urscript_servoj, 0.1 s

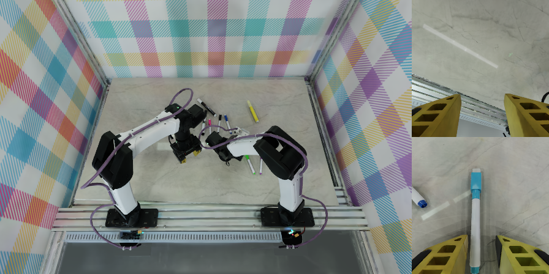R joints 46 112 57 -26 44 75, 322 -141 14, 58 -40 -71, -55 -83 3, 28. L joints -41 101 82 -73 10 -74, 216 78 124, -16 -10 -98, 55 -83 -1, 44. Camera -169 1 952, 50 1 -87, 0 -100 -1
servoj([0.8029, 1.9602, 1.0023, -0.4464, 0.7624, 1.3133]) # right
rq_move(179) # right
servoj([-0.7136, 1.7693, 1.4335, -1.2807, 0.1756, -1.2998]) # left
rq_move(136) # left

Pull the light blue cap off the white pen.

servoj([0.8026, 1.9842, 0.9997, -0.4099, 0.7603, 1.3163]) # right
rq_move(181) # right
